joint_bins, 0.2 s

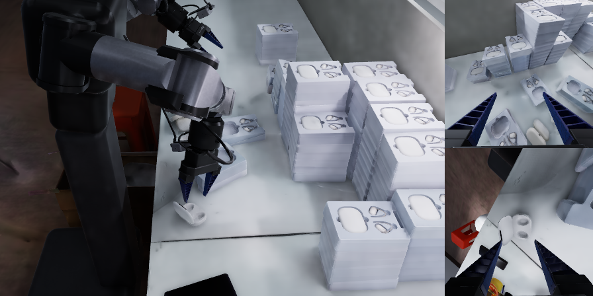R joints -86 -44 106 -103 -85 70 -141, 248 -194 80, -25 -22 -94, 71 61 -33, 73. L joints 24 35 27 -143 56 59 97, 343 312 269, 79 -23 -57, -28 -96 -1, 103. Camera 266 -1056 935, 5 78 -62, 100 -7 0

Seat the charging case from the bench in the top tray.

128 128 128 128 128 128 128 184 128 128 128 128 128 128 128 255
